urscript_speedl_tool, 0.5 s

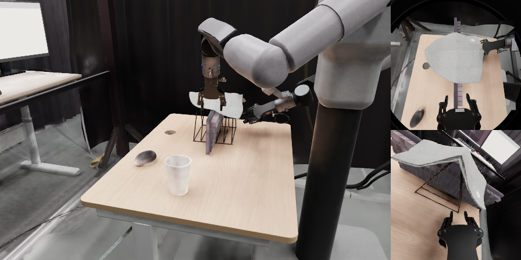R 223 440 1245, -87 46 19, -4 -44 90, 35. L 60 324 1039, 5 93 35, 99 1 -17, 60. Camera 501, 0 37 93, 100 0 0

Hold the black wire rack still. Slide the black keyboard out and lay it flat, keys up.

speedl(in_tool([0.000, -0.001, 0.001, 0.00, 0.00, 0.00]), a=5) # right
rq_move(129) # right
speedl(in_tool([0.005, 0.000, 0.002, -0.04, -0.02, 0.03]), a=5) # left
rq_move(38) # left
